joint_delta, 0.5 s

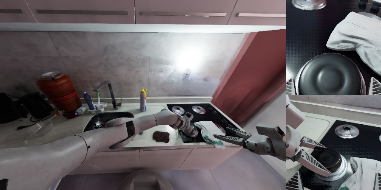R joints -116 -34 64 -123 41 -27 47, 349 -478 188, 75 30 -59, 37 -93 0, 118. L joints 2 -9 76 -65 -61 41 16, 480 -381 46, 33 -64 -70, -84 -54 10, 118. Base. Camera 54 26 660, 84 -1 -54, 0 -100 0

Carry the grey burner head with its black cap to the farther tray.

R500500500500500500500502 L501533484422477522544502 B500500500
